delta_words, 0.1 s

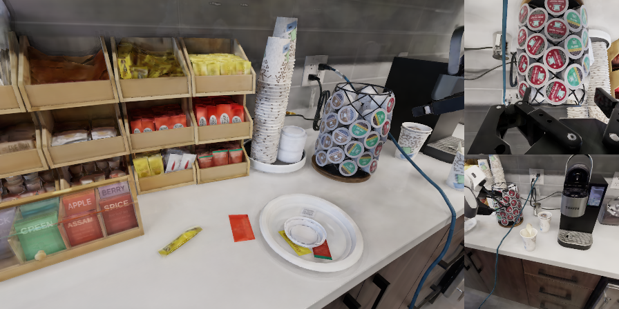R 474 170 581, -49 50 71, -82 1 -58, 88. Camera 419, 1 47 88, 100 -3 0

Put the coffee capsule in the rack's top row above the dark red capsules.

done
